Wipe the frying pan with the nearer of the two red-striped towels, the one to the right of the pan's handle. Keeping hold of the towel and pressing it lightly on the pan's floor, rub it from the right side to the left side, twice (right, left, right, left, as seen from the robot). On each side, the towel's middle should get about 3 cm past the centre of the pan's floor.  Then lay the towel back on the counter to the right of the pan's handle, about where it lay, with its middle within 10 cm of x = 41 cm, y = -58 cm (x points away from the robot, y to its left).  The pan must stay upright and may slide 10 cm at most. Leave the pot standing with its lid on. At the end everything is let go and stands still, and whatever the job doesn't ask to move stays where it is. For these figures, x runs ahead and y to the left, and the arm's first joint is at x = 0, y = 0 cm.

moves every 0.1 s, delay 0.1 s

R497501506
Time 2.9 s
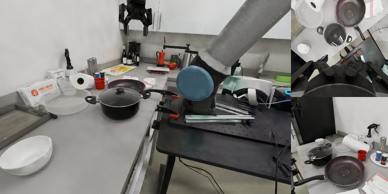C527 R490503395503600499583498556085

R490503522
R481506547500498500500
R475512574500497501500
R474519599499496501500
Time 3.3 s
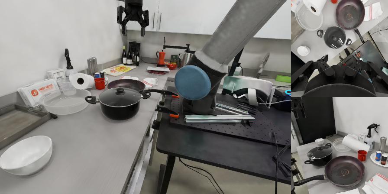C527 R484504409503600500582498558085

R479529620499497501500
R490540637499496500500
R507552649500496501500
R511537598500497500500
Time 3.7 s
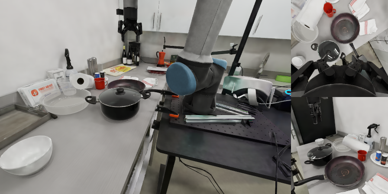C527 R480517456502600499579499562085

R524543598500497501500
R537553606500496500500
R535548595
R544551585499497500500
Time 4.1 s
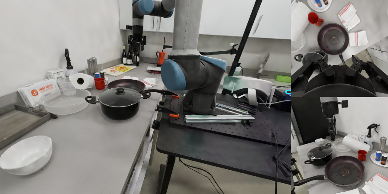C527 R491534494501600500576499565085

R555556583500498501500
R550552573
R550548558500498500500
R549546550
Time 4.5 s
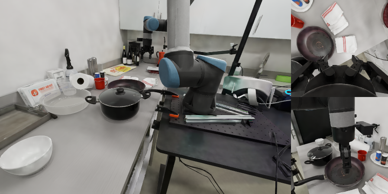C527 R506549516500600500575500567085

R559554556499498500500
R539535533
R518517513
R505506503
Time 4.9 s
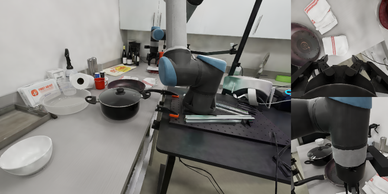C527 R522563532500600500573500568085

R501502499
R501502499
R501502499
R500502499
R500502499
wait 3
R503517501500498500500
R509554505500495500500
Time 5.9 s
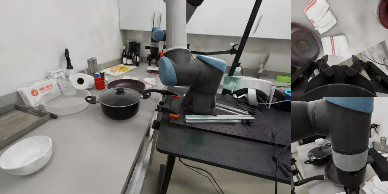C527 R522565532500600500573500568085

R516586505500493500500
R515581502500494500500
R509544499500497500500
R502512499
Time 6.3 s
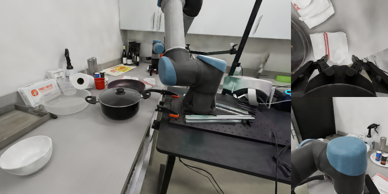C527 R527590533500600500568500573085

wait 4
R500506500
R500512500
R500517500
R500517500
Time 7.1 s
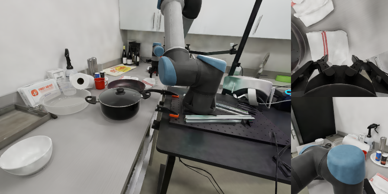C527 R527594533500600500568500573085

R500517500
R500518500
R500515500
R500515500
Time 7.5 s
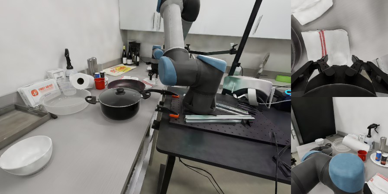C527 R527599533500600500568500573085

R500515501
R500517501
R500513501
R500511501
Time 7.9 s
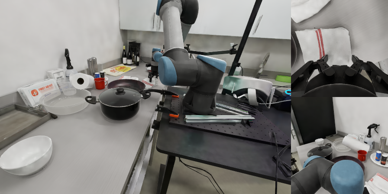C527 R527604532500600500568500573085

R500511501
R500508501
R500504501
R500501502501499500460
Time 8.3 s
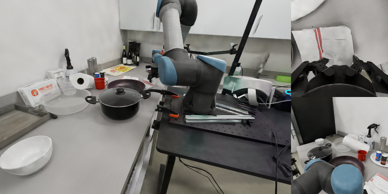C527 R527607532500600500568500573085

R500501502501499500460
R500501501500499500460
R500501500499500500460
R500501500500500500460
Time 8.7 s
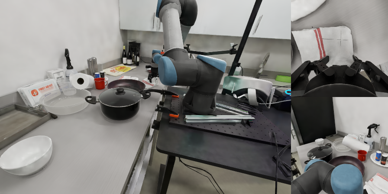C527 R526607533500600500567500574080

R500501500500500500460
hold
hold
hold
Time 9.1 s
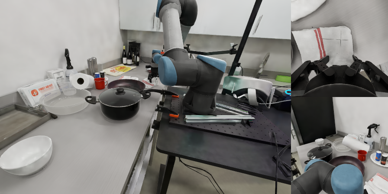C527 R526607533500600500567500574080

hold
R500499499
R500496499
R501494499
R500493499
R500493499500500500460
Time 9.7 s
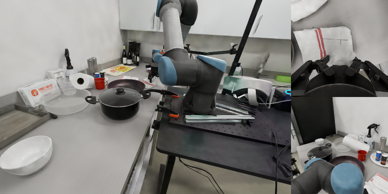C527 R527605533500600500567500574076

R500492500500500500460
R500492499500500500460
R500491499500500500460
R500489499500500500460
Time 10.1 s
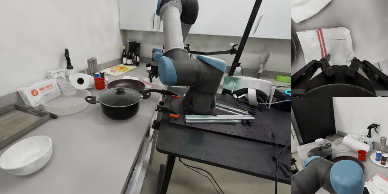C527 R527603533500600501567500574069

R500486499499500500460
R500479498499500500460
R500473498499500500460
R499460498500500500460
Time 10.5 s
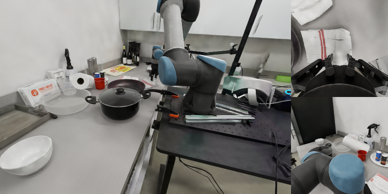C527 R527596533500600500567500574042

R499450499500500500460
R499438500500500500461
R499435501500500500461
R495432498501500500461
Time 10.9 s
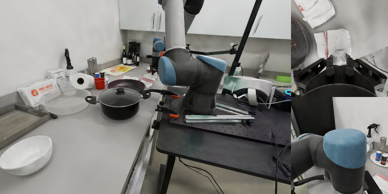C527 R527577532500600499568501574039

R490433494
R480437486
R473440481
R479461486
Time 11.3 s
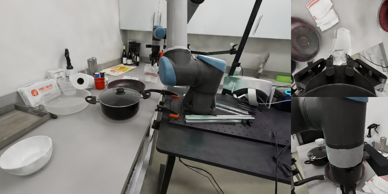C527 R521556528500600499568500574039

R490480494
R498496501
R499496501
R499496501
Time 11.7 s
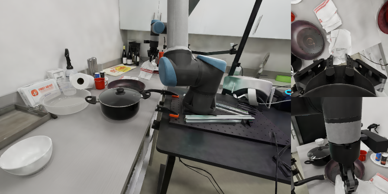C527 R519552526500600500568500574039

R499497501
R499498501
R499498501
hold
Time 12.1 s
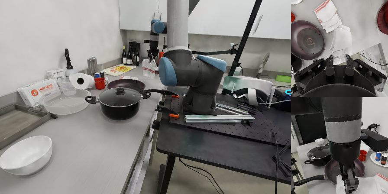C527 R519551526500600500568500574038

hold
hold
hold
hold
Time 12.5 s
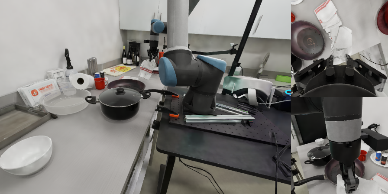C527 R519551526500600500568500574038

R479511487497497502490
R429537451490490508490
R374565399480481515490
R403552416484485512490
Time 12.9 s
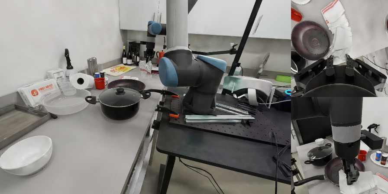C527 R498561512492599490559513580038

R405553395481485512490
R417548387481486510490
R428543399483488508490
R464523438489493504490
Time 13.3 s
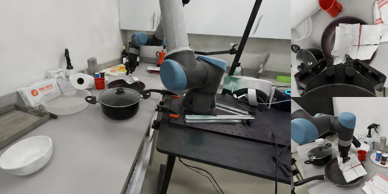C527 R465578473483592466540539583036

R489511477495498501490
R492509481496498501490
R501505497
R502504498
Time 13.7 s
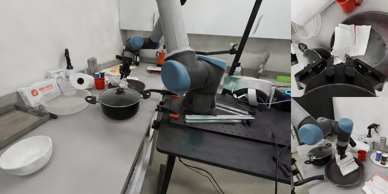C527 R462579468482591462538542583036

R501504498
R501504498
R501503499
hold
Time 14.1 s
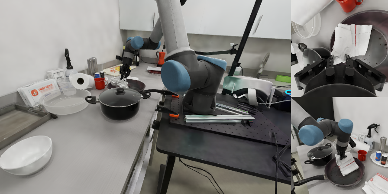C527 R462580468482591462538542582036

hold
hold
hold
hold
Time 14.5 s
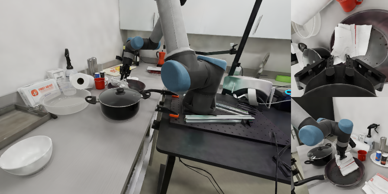C527 R462580468482591462538542582036

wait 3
R501501500
R501502499501500500490
R502502499502499499490
R502502500
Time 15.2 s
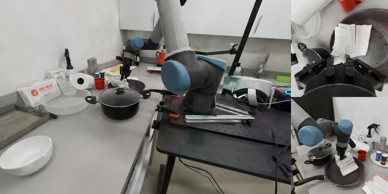C527 R463581468483591462538542583036

R501501500
R500500500502499500490
R500501500
R501501500502498499490
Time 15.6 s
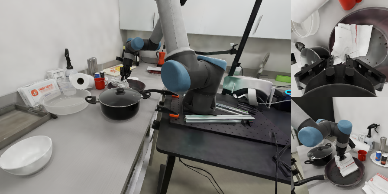C527 R463582468484592463537540584036

R501501500
R501501499502498499490
R500501499
R500501499503499499490
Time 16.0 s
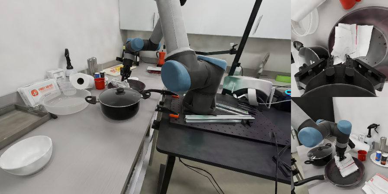C527 R464583467485592465536538585036

R500501500
R501501500503498499490
hold
R501500500
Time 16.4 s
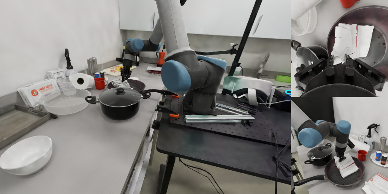C527 R464584467487593467535536586036

R500500500502499500490
R500501499502498499490
R501501500503498499490
R500500500
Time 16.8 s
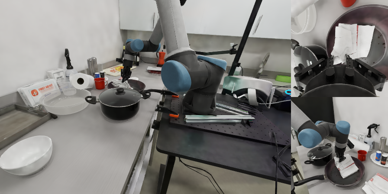C527 R465584467488594468535534587036

R500500500502499500490
R500500500502498500490
R501500500503498499490
R500500500503498499490
